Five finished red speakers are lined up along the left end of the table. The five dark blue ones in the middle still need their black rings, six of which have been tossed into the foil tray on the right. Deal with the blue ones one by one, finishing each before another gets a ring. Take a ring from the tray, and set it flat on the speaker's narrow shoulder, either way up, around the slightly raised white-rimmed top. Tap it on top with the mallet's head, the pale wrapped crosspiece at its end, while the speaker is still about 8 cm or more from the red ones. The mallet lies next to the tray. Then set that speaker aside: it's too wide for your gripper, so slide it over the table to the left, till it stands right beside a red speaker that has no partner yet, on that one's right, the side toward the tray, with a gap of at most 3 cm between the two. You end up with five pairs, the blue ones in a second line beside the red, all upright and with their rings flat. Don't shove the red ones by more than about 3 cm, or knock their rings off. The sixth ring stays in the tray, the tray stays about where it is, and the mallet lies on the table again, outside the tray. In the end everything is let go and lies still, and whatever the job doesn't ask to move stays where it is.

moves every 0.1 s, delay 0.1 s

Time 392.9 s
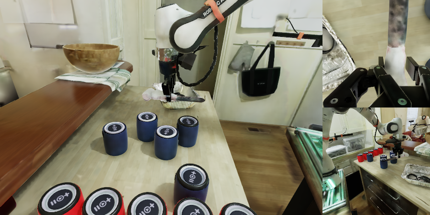C526 R513571424513599510471513405036e604456372

R524475469495498496490
R530489464495498497490
R533496462496498497490
R535498461496499497490
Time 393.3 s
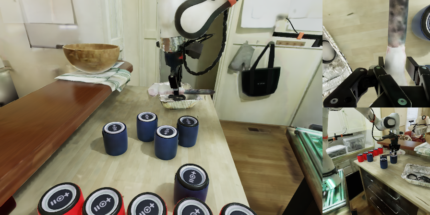C526 R521566416519598507473512404036e609450367

R536498461497499498490
R535497461497500499490
R535497461497500499490
R534496462
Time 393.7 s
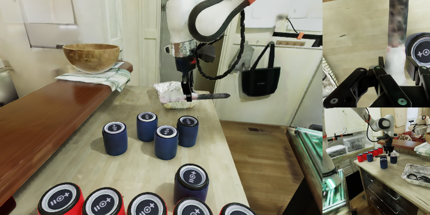C526 R533568406524597506475512404036e616446363

R532497462498501500490
R531497463498501501490
R529497464498501501490
R525497467498500501490
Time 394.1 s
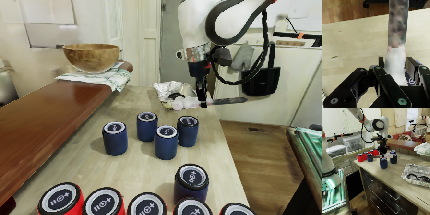C526 R545569396529596504475512404036e622442358

R520496471
R514495475498501503490
R507495480498501503490
R503494483499501503490
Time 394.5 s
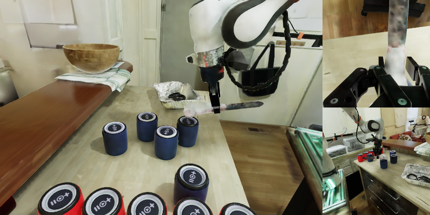C526 R554570389532595503476512404036e628439355

R499495486499501504490
R497495487499501504490
R496495488499501504490
R495494489498500504490
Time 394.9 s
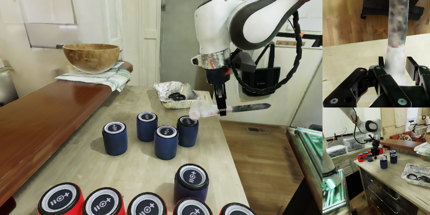C526 R558570386532595503476512404036e630439353

R495494489498500504490
R494494489498500504490
R492494491499500504490
R489494493499500504490
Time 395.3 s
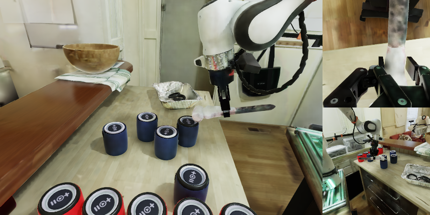C526 R560570384533594503476512404036e632438353

R487494494499500504490
R486494495499501504490
R486494496499501504490
R486494496499501504490
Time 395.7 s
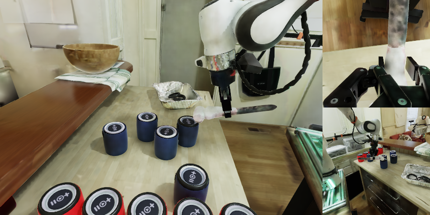C526 R560570384533594503476511404036e632438352

R487494497499500504490
R490495498
R494496500
R496498501
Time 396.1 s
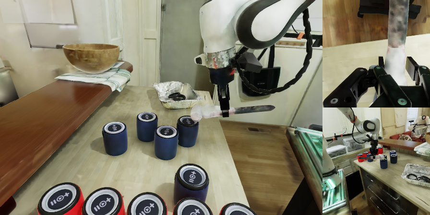C526 R557569382529596503475510404036e633438352

R498500502
hold
R500501501
R501502501
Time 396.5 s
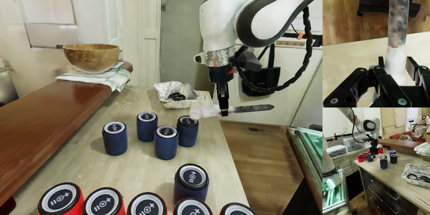C526 R557568383529596503475510404036e633438352

R501502501
R501502501
hold
hold
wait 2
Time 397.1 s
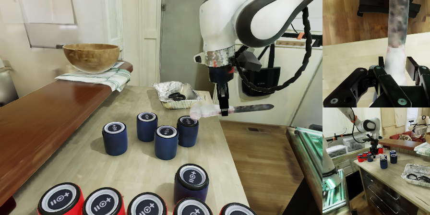C526 R557569383529596502475510404036e633438352

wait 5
R499502500
R499505500
R500507500
R499509500
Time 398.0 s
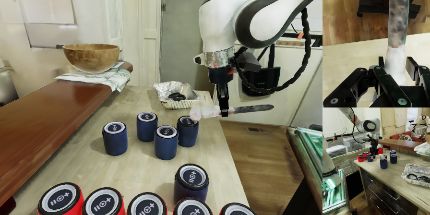C526 R557570383530595502475510404036e632438352

R499511501
R498511501
R498511501
R499511502
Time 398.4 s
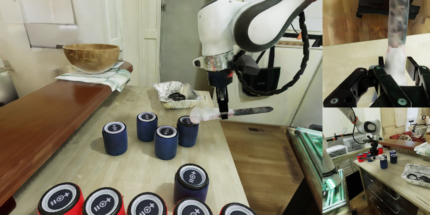C526 R557572382530595501476509403036e631438353

R499510502
R500511502
R500511502
R500511502
